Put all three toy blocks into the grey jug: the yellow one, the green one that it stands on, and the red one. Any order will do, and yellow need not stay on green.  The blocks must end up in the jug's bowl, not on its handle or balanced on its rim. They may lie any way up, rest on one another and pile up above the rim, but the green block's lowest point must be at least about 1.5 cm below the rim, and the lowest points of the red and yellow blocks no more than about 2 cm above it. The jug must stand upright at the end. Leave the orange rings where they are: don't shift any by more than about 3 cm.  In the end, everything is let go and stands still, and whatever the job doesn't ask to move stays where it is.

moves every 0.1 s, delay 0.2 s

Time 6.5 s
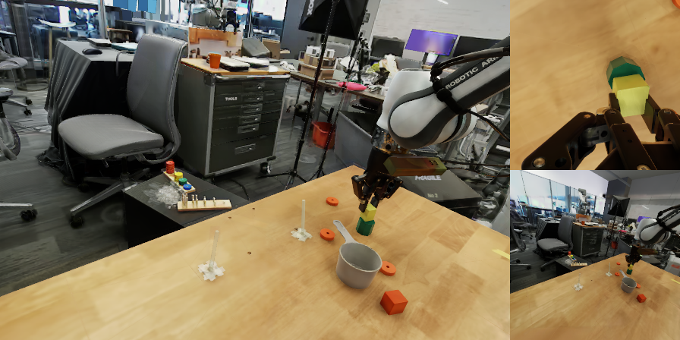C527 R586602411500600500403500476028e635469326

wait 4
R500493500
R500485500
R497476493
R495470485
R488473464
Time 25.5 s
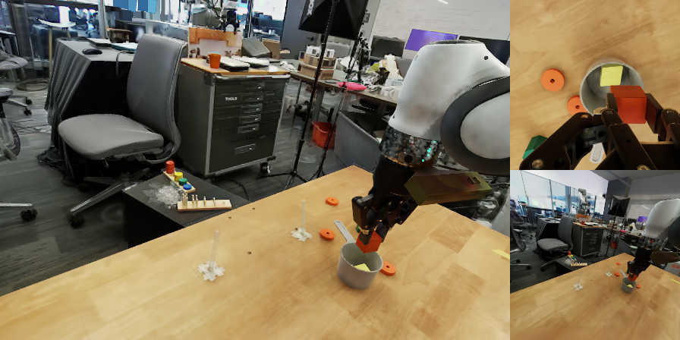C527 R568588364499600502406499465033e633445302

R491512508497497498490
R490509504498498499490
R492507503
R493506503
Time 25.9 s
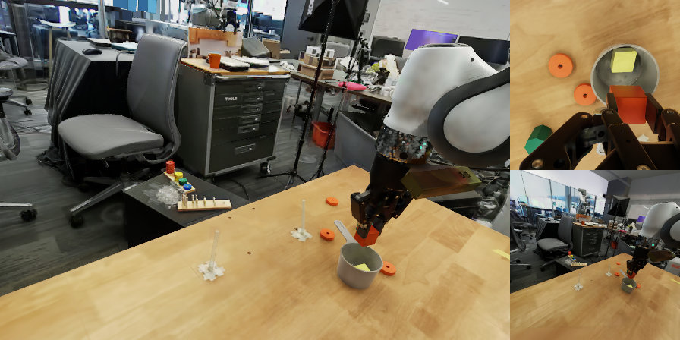C527 R568590368499600502407500463033e632448304

R494506503
R494506503
R496505502
R497503501
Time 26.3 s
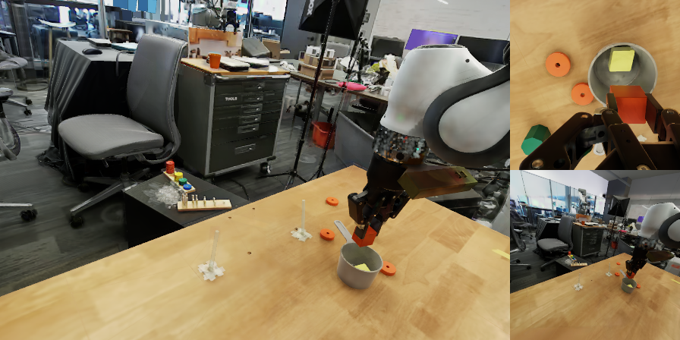C527 R567590368500600501408500462033e632449305

hold
hold
R500499499
R501499498
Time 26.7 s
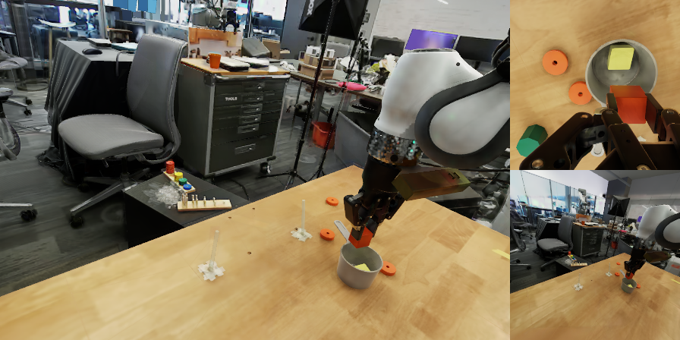C527 R566591369500600500408500462033e631450306

R501499498
R501499498
R501499498
R501499498
R501499498
R501499498
R500505499500499500490
R500512500500497500490
R499518502
R498523504
R496526506
R494527510
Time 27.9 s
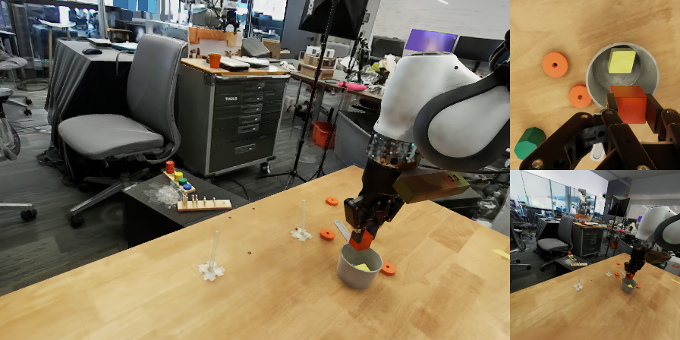C527 R567594367501600499408501460033e630451307

R493527510
R494527511
R495526509
R496526508
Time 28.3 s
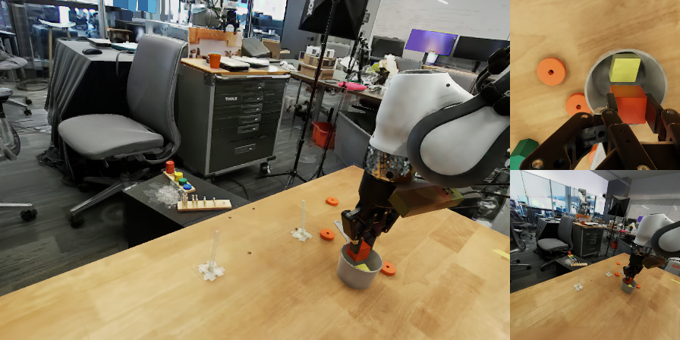C527 R567601367501600498409500460033e628455309

R497524507
R498522506
R498515507
R497510508
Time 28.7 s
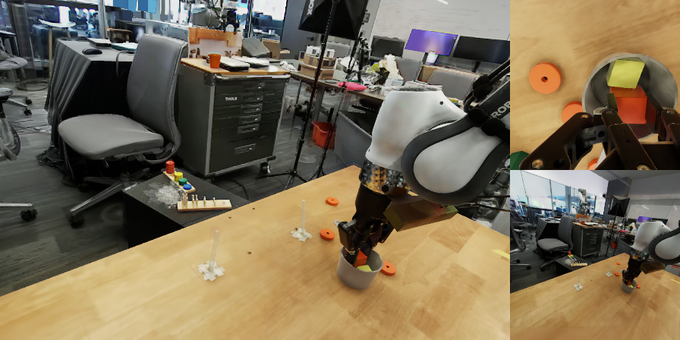C527 R567607367501600498409500460033e626458311

R497506509
R497504509
R497504509
R497504509
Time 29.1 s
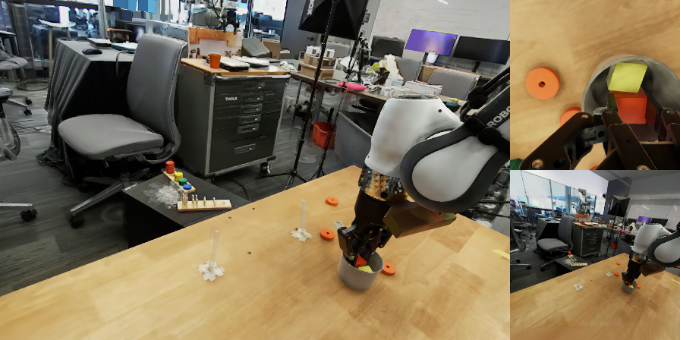C527 R567608366501600498409500460033e625459312

R498504508
R499504506
R499503504
R500501502
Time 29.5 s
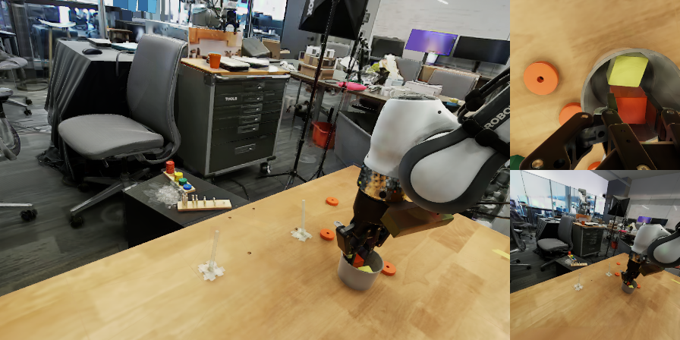C527 R566609368500600499408500460033e625460312

hold
hold
hold
hold
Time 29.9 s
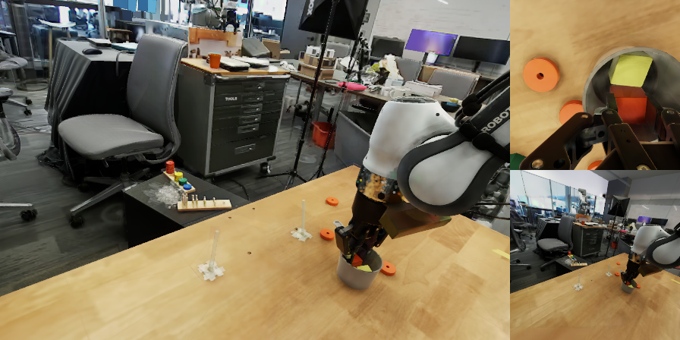C527 R566610369500600500409500459033e625461313

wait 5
R500499499500500500514
R500499499500500500507
R500499499500500500507
hold
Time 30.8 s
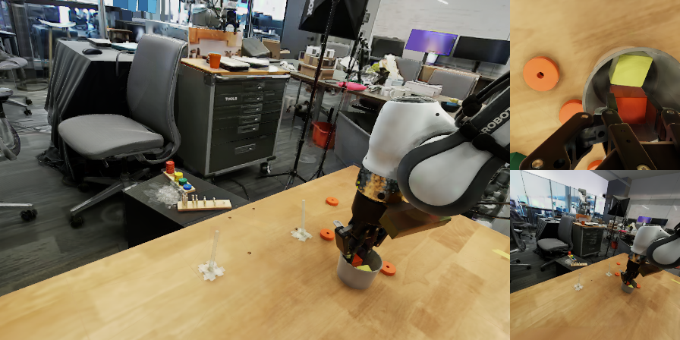C527 R566610369500600500409500459038e625461312

hold
hold
hold
hold
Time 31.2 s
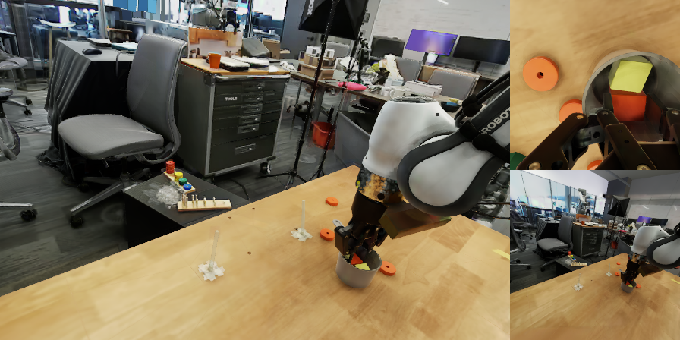C527 R566610369500600500409500459039e625460312

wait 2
R502490497
R504482494
R505469493
R506459491
R511462502498498499500
R516468513498497499500
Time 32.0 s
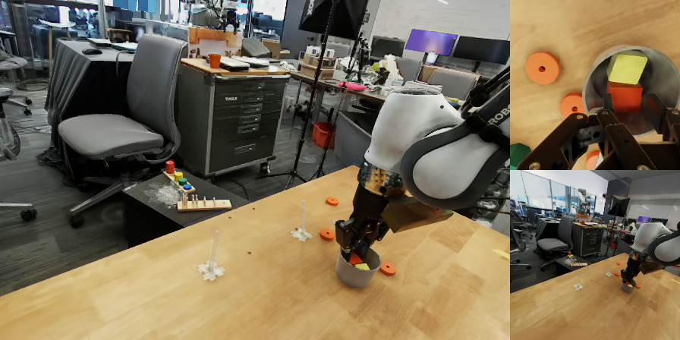C527 R566604370499600502409500459039e627457311

R527482535497492499524
R537493553497487499524
R542503567497482499522
R541508574497480499512
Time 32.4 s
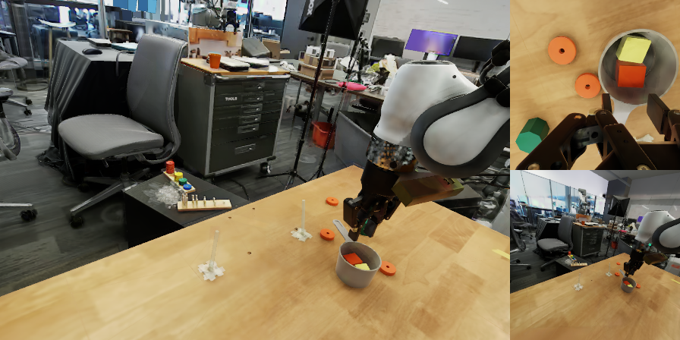C527 R571595377500600502411501455052e632453311

R533513568497482500500
R524515561497484500500
R513515545496488501500
R506514532496491501500
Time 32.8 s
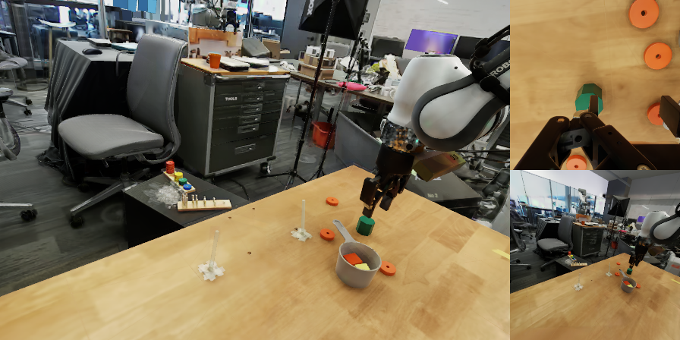C527 R586594399501600503419503441064e637457318

R499511518496493501500
R495509509497495501500
R494507504497496501500
R495506502497497501500
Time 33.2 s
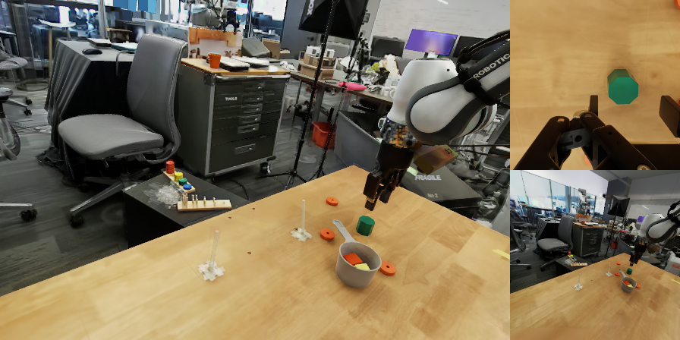C527 R588596406501600502422502437064e639462323

R497506501497497501500
R498506501497497501500
R498506502498498501500
R499505502
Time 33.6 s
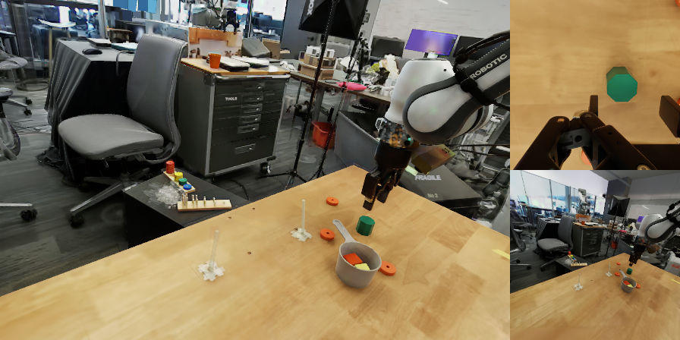C527 R587596406501600501423501436064e639463324

R499503501
hold
R499499499
R499498499
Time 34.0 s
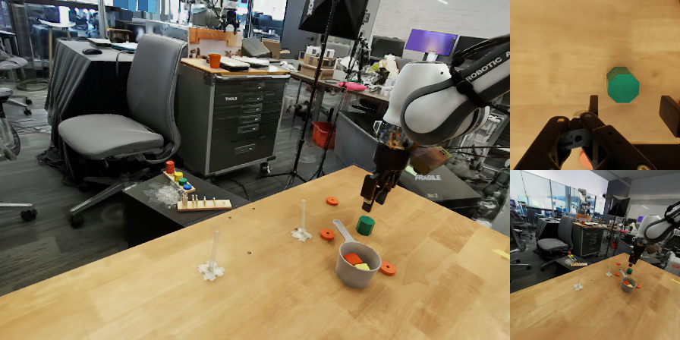C527 R587598407500600500424500435064e639464325

R500498499
R500499499
R500499498
R501499498
R501499498
R500499498
R500499498
R499508501
R498517503
R498528503
R497538504
R497537504
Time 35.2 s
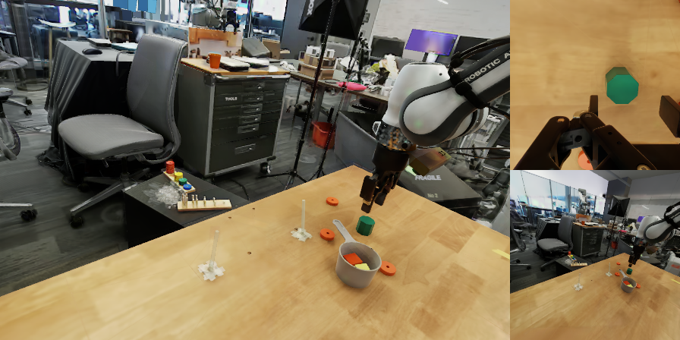C527 R587600406500600499424500435064e639466326

R498533504
R498522506
R498512508
R497505509
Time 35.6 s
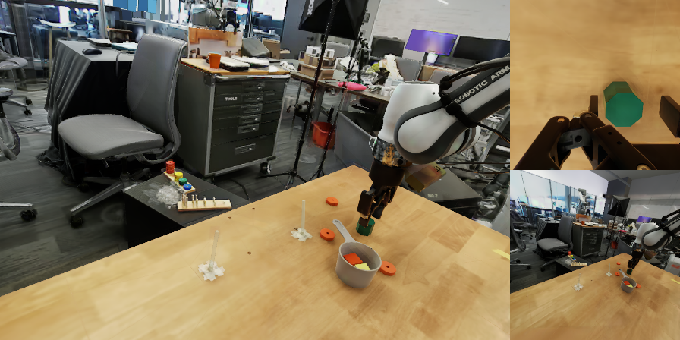C527 R588609404500600498424499435064e638470328

R498503510
R498503509
R499504507
R499504504
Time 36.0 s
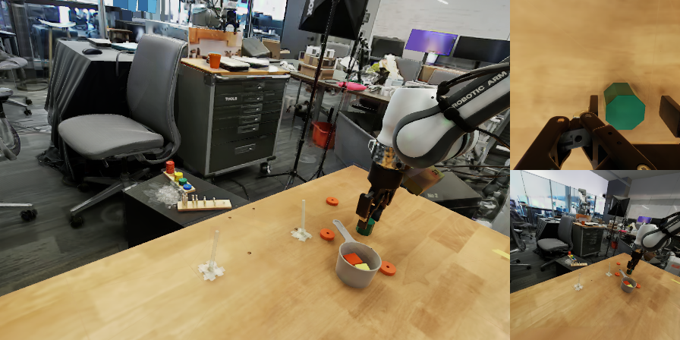C527 R587610406500600499424499435064e638471328

R499503502
hold
hold
hold
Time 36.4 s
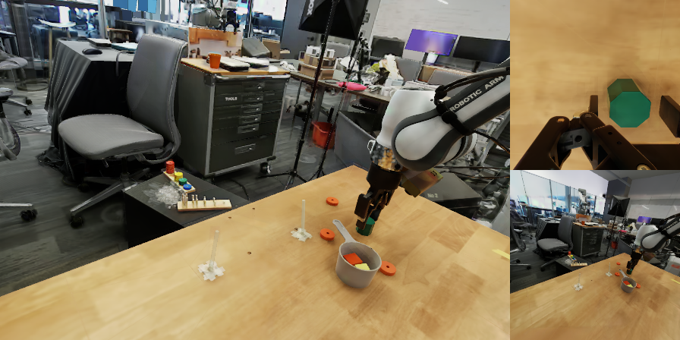C527 R587611407500600500424500435064e637472329

hold
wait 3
R501499499499500499460
R501499499499500499460
R501499499499500499460
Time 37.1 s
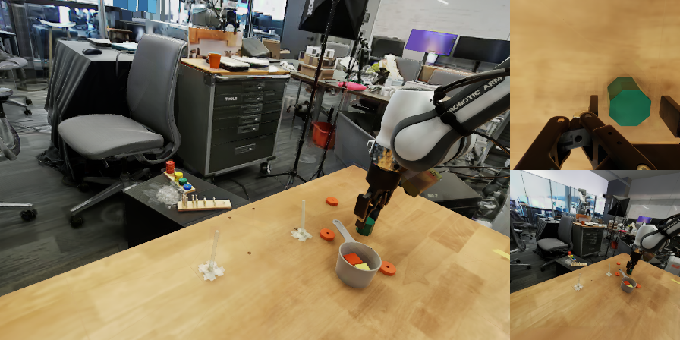C527 R587611407500600500424500435061e637472329

R501500499499500499460
R501500499499500500460
R501500499499499500463
R501500499499499500463
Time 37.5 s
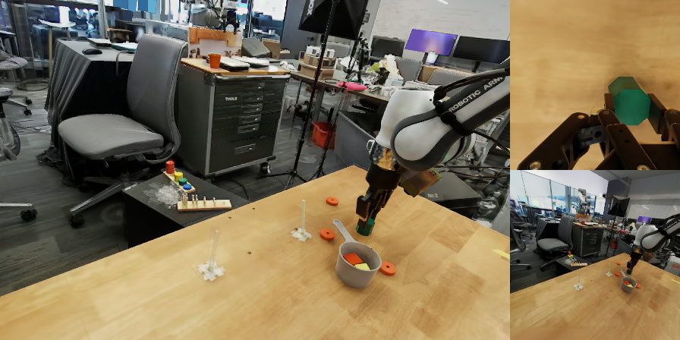C527 R587611407500600500424500435037e637472329

R501500499500499500463
hold
hold
hold
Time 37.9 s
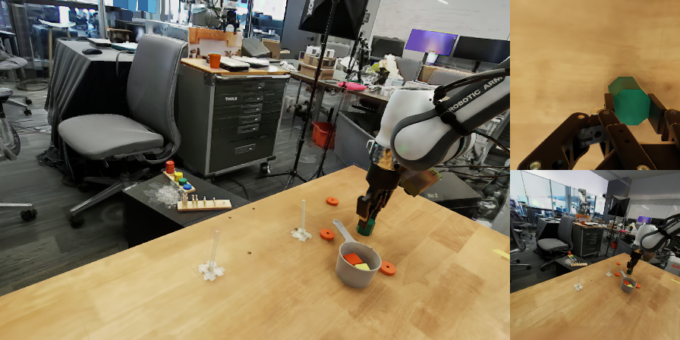C527 R587611407500600500424500435037e637472328

hold
R500492499
R500484499
R498466495
R496449491
R491442475
R487442460
R480456438
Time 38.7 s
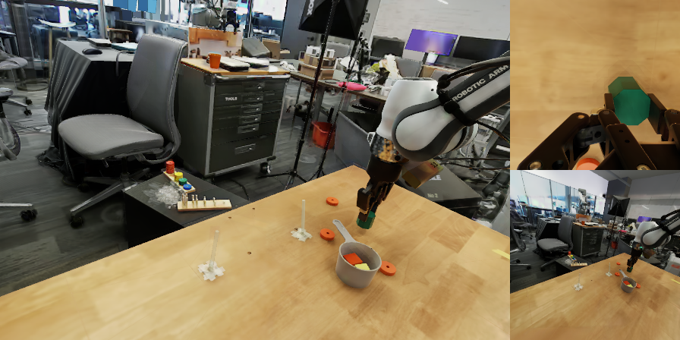C527 R585602408500600501425501434037e637467326

R475469423
R473483415
R472490414
R477493425
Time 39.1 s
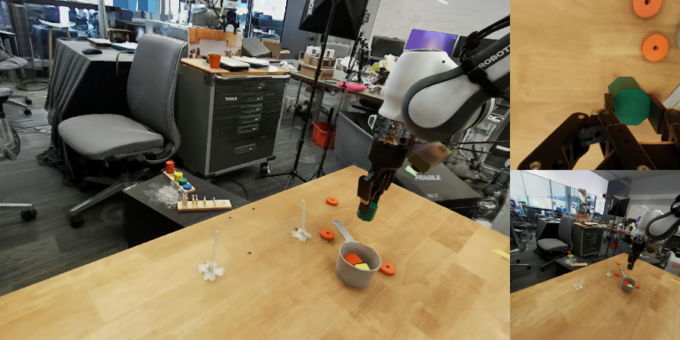C527 R576592391500600499426500433037e637457317

R482494436
R490493454
R495492467501503501490
R500492482501503501490
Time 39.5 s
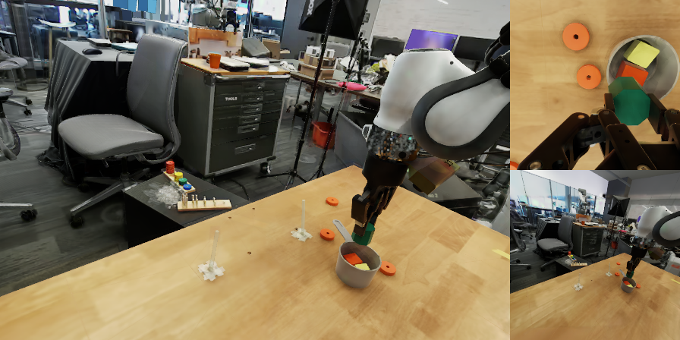C527 R567592370501600499426500433037e633451310

R502493490502502501490
R503494495
R502495496
R502495496
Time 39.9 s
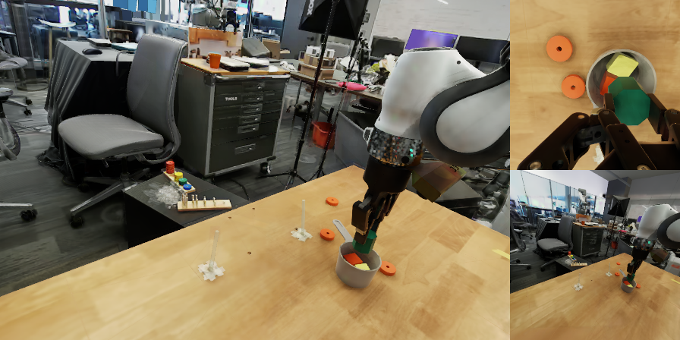C527 R567591367501600499425500434037e633449308

R502495496
R502495496
R502496497
R501498498
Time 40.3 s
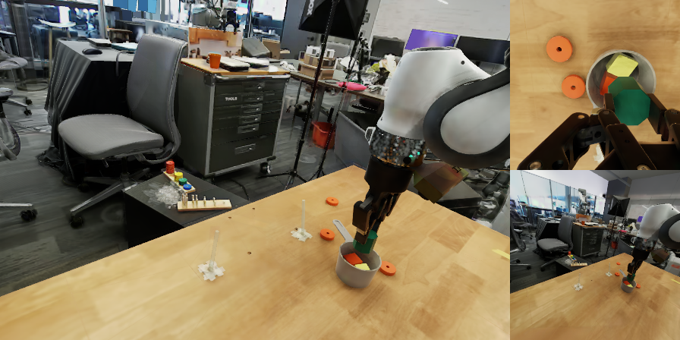C527 R567591366500600500425500434037e634449307

hold
hold
R500501502
R500501502
